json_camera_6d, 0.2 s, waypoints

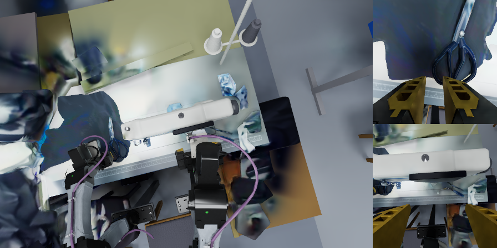R 38 83 642, -8 -39 92, 98 -20 1, 93. L -385 157 887, -8 -12 99, 92 -39 2, 27. Camera 952, 0 -8 -100
{"right": {"position": [0.038, 0.083, 0.642], "rotation": [-0.176, -0.898, -0.403, 0.981, -0.195, 0.006], "gripper": 0.093}, "left": {"position": [-0.385, 0.157, 0.887], "rotation": [-0.379, -0.915, -0.139, 0.922, -0.386, 0.025], "gripper": 0.027}}

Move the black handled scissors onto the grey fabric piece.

{"right": {"position": [0.038, 0.083, 0.642], "rotation": [-0.176, -0.898, -0.403, 0.981, -0.195, 0.006], "gripper": 0.093}, "left": {"position": [-0.384, 0.159, 0.890], "rotation": [-0.382, -0.916, -0.124, 0.921, -0.388, 0.026], "gripper": 0.027}}
